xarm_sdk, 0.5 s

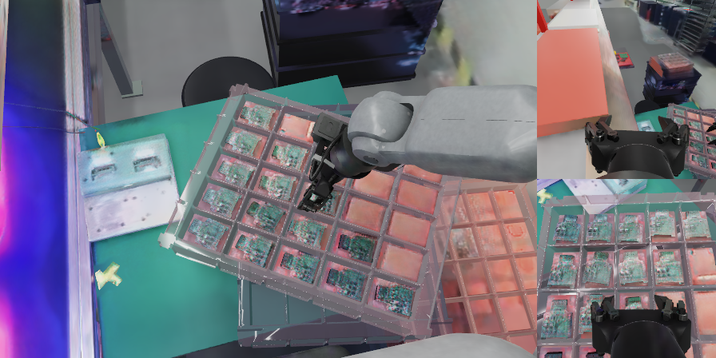R 492 -154 80, 16 27 -95, 85 -53 0, 74. L 410 329 537, 77 -24 -59, -27 -96 4, 89. Camera 97 6 987, 43 -9 -90, -21 -98 0
right.set_servo_cartesian([491.6, -154.1, 79.6, -179.9, -18.3, 58.0])
right.set_gripper_position(701)
left.set_servo_cartesian([409.6, 328.8, 537.3, 176.5, -54.0, -12.9])
left.set_gripper_position(850)

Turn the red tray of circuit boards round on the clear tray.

right.set_servo_cartesian([498.0, -165.0, 78.1, -180.0, -17.5, 28.1])
right.set_gripper_position(305)
